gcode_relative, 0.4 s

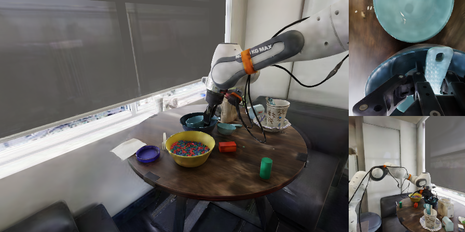R 731 22 47, 23 7 -97, -32 95 -1, 21. Camera 294 622 405, 68 -63 -38, -70 -71 -8

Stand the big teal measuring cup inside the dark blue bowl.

G91 G1 X-0.5 Y0.0 Z0.0 A0.0 B0.0 C0.0 S0.1
